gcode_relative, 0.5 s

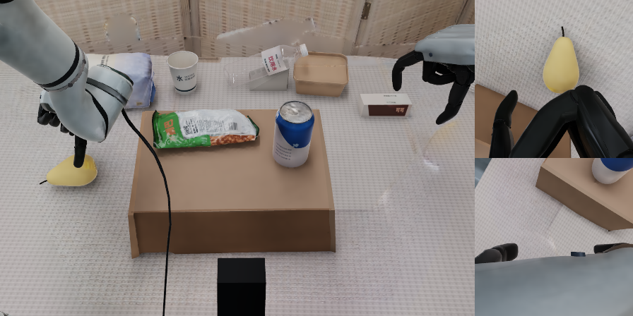R 425 -272 255, -18 30 -94, 85 52 0, 78, tips -3 88 132, -11 151 143, -18 80 87, -32 84 75, -49 86 65. L 463 316 100, -14 -8 -99, 90 41 -16, 96, tips 25 72 138, 39 155 144, 31 82 79, 47 86 69, 60 82 58. Camera -65 1 689, 65 1 -76, 2 -100 0

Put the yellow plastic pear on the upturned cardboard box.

T1 G91 G1 X0.0 Y0.0 Z0.0 A0.0 B0.0 C0.0 S84.1
T2 G91 G1 X-1.3 Y9.3 Z-10.3 A0.3 B0.9 C0.7 S101.3
